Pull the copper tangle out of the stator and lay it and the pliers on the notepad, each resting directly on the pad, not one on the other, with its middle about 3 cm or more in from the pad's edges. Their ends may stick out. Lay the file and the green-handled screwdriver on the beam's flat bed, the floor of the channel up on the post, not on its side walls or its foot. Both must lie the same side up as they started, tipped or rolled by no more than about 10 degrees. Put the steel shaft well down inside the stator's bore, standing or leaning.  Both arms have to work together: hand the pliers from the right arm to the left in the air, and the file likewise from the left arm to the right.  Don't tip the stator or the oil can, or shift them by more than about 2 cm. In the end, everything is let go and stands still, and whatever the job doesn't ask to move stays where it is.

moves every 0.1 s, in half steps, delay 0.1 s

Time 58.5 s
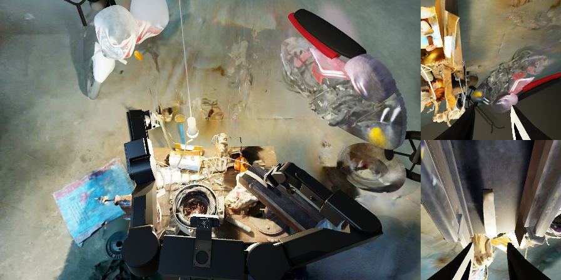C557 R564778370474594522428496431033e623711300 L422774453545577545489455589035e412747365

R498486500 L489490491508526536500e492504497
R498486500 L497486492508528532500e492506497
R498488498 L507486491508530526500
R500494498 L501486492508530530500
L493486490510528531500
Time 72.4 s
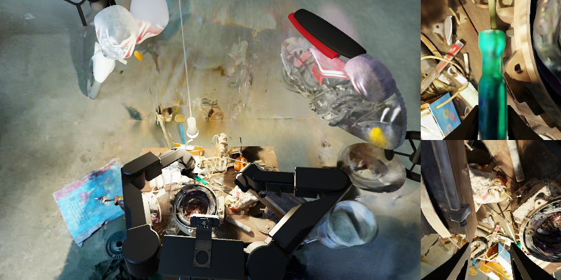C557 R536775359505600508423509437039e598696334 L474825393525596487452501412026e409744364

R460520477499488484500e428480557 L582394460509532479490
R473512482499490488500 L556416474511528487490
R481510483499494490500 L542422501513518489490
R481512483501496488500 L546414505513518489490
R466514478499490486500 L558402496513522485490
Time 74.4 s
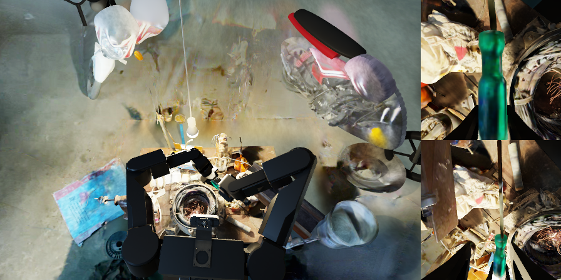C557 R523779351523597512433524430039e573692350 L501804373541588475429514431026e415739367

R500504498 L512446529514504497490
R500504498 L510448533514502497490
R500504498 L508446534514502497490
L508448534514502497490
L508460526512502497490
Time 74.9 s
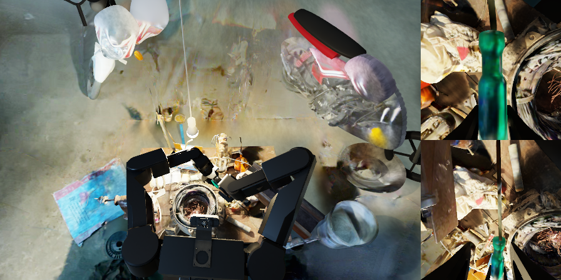C557 R523780351524596511434525430039e572692350 L502800376541589478428516432026e415737367

L507480512506500498490
L502492504
L500494504
L500494504
L500496502
hold
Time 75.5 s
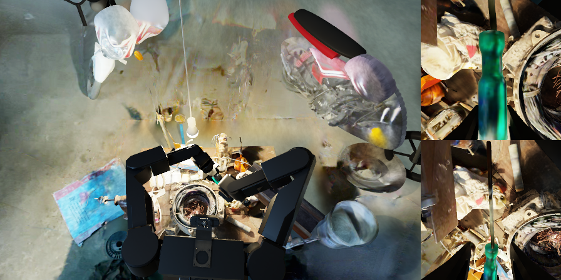C557 R523780351524596512434525429039e572692350 L502797377542588479428518433026e416734368

hold
hold
hold
R502508500
R506518500
R512536497496498500500
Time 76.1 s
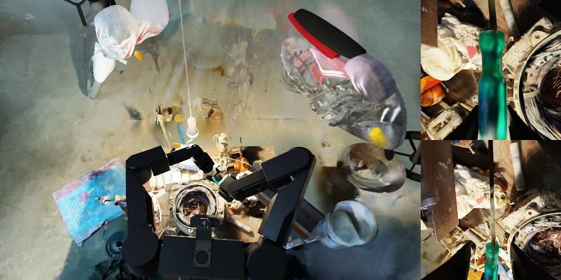C557 R523781352524596513434526430039e572693350 L502797376542588479428518433026e416734368

R516550495494498500500
R514536497
R514530499
R513530507e520536503
R516534503498502500500e524544504
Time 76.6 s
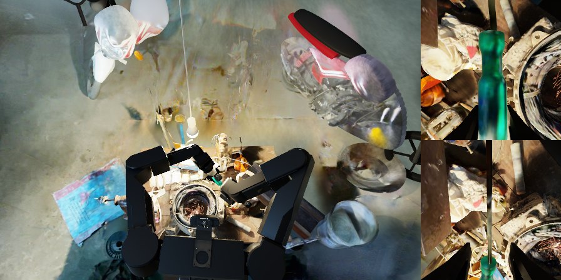C557 R524788352523596514437526427039e572698352 L503797376542588479428518433026e416734368

R514530497494504502500
R510520503
R508518505
R510520505
R510520505e518532501
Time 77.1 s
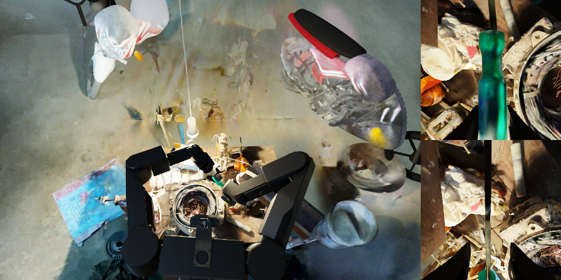C557 R526794351522597513437524426039e575704353 L503797376542588479428518433026e416734368

R508514505e520532499
R506516500498506500500
R500510506
R500506506500502502461
R502506504498504502461
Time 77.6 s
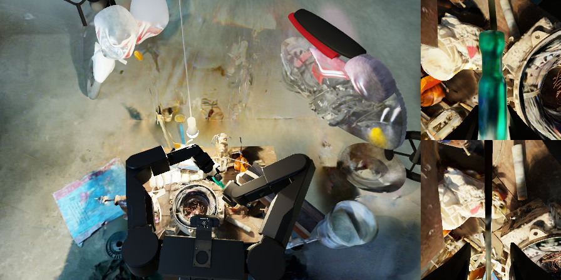C557 R527796351523597512437524427025e576707353 L503797376542588479428518433026e416734368

R502504506500504500475
R502504504500504500495
R502504504498502500495
R502504502498502500495
R502502504
hold
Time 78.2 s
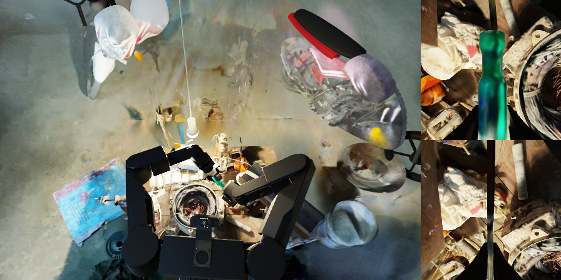C557 R527796352523597512436524427005e576708353 L502797377542589480428518433026e416734368

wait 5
L500500500500500500523
L500500500500500500523
L500500500500500500521
L498500502500500500505
hold
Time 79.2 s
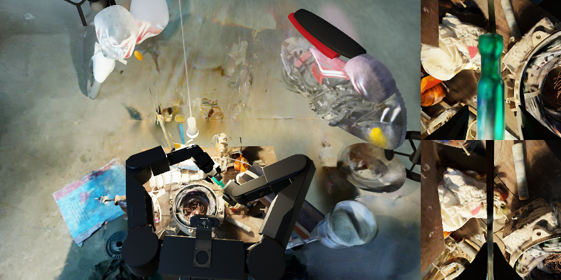C557 R528797352523597511435524428005e577708353 L503797377542588479428519433047e416734368

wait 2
L496496502
L494492502
L492480505
L487472509
R510488495500504504495e529506486 L481464509
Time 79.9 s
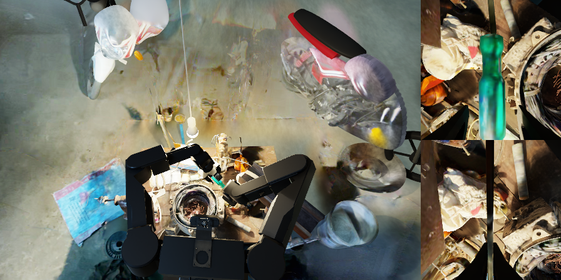C557 R528797352523597511435524428005e579708352 L502794377542588479428519433047e415732368

R519476491499510508495e552502472 L477460510
R533460486497518514495 L478464505502502502505
R543452477495520516495 L482472501502506502505
R537452485499516516495 L488480495
R539448489499518514495 L487488493500506500506e492478497
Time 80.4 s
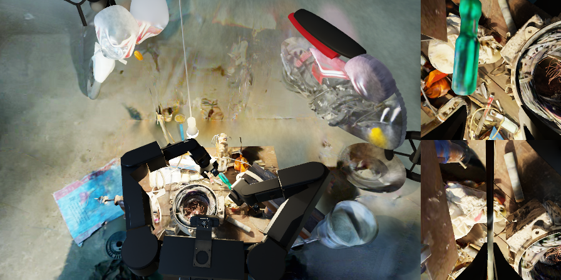C557 R536789349515599506424515437005e594706341 L498787379540589480426519435051e412726367

R541446483497520514495 L485490491502508500506e492478497
R545440487501520516495 L482494493506510504500
R547440487501522518495e573466395 L485504483504514504506
R547442485499526518495e565468391 L489508479504516504506
R542450493503522512495 L492506476502514500500
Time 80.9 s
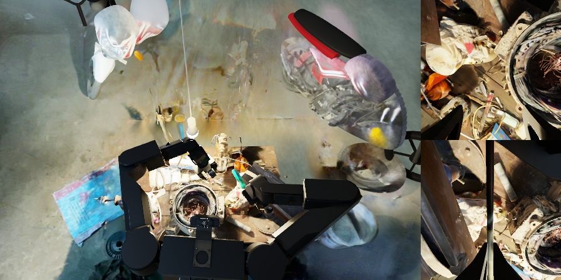C557 R546775344501600500413501452005e611703320 L495785377537591480420520444061e411724367

R538468491501526514495 L492514470502516502500e498496500
R534470496503532516495 L489524463500520502500e500496500
R532478504507538516495 L481526461505524508500
R525490510509538513495e521504450 L486514465506524506500
R521498509507536512495e514504463 L488514465506526504500
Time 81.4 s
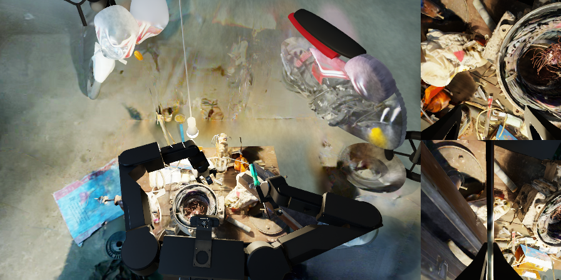C557 R554771342488599503403489478005e621703302 L492789371530593479411520460061e412723367

R525496510507536510495 L491516460502524502500e504488500
R524500504505538512495 L493524452500524502500e506482502
R523498509507538512495 L477528459507526510500
R520504505503538514495 L483516463504526506500
R522502507505538514495 L483516461502526504500e506478500
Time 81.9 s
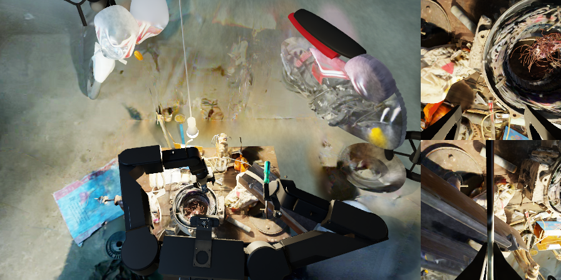C557 R560770344481597514403479512005e624707293 L490792363524594478404521482061e412721367

R525502510505538512495 L481520459498526504500e506472500
R525500512505540512495 L468522466503528508500
R525502512505540512495 L472524464498526506500
R529500512505538512495 L469526460496526504500
R529500512505540512495 L468526464496524504500
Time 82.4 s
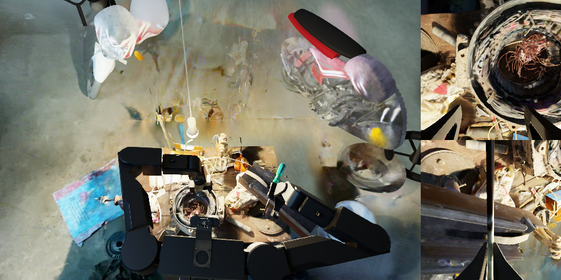C557 R564771345477594524413469539005e627711286 L486797356517595474402518503061e413718367

R529500512505540512495 L464524466496524506500e502482498
R531500514505540512495 L464524468496524506500e506482500
R533500512505542512495 L464524468499524508500
R533502512505540512495 L468524468496524506500
R531502510505540512495 L468524466496524504500
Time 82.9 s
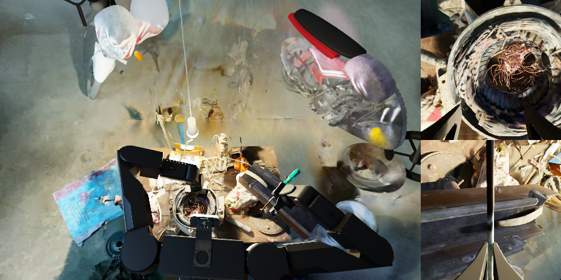C557 R570771347478591536434459564005e628714278 L479803350508595470404516523061e414716367

R531504510503540512495 L472520472498518504500
R533506508501540512495 L476516474496516504500
R528510506497540510495 L481512483496512504500
R526514500492540507495 L483508487498508504500
R522514501486538503495 L489504493e494512500
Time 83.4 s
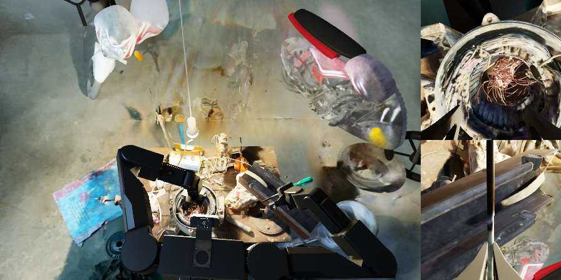C557 R575770349484588544463453580005e628715272 L475806346503595468407514534061e415715367

R522514501484538503495 L494502494e492514499
R520514505484538503495 L499504490
R514516503482536503495 L497508486
R512516503482534501495 L497510486
R514516503480534501495 L497510486
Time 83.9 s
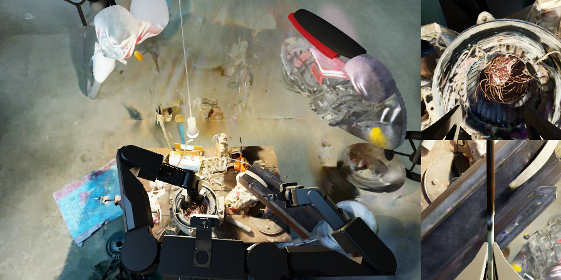C557 R579772348495593536494463593005e628715275 L474806346502595470407513536061e415715367

R514516501480536501495 L497506490
R514514503482536501495 L497506492
R512514501482534501495 L499506492e492520501
R512514501482536501495 L500506494e494522500
R510514501484532501495 L501508486
